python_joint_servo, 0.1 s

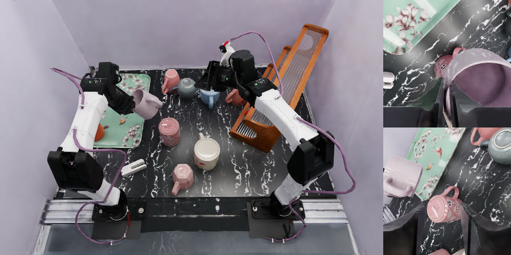R joints 27 95 89 -19 -23 30, 399 -17 286, 58 71 -40, 44 -69 -58, 46. L joints -3 89 88 -64 -2 -55, 345 261 206, 44 0 -90, 71 -61 35, 7. Camera -179 20 953, 50 1 -86, 0 -100 -1
right.servo_j([0.466, 1.664, 1.551, -0.332, -0.400, 0.528])
right.gripper.move(0.046)
left.servo_j([-0.051, 1.553, 1.542, -1.114, -0.029, -0.953])
left.gripper.move(0.007)

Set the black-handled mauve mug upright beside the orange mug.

right.servo_j([0.491, 1.756, 1.560, -0.428, -0.233, 0.417])
right.gripper.move(0.045)
left.servo_j([-0.033, 1.663, 1.711, -1.157, -0.191, -0.947])
left.gripper.move(0.000)
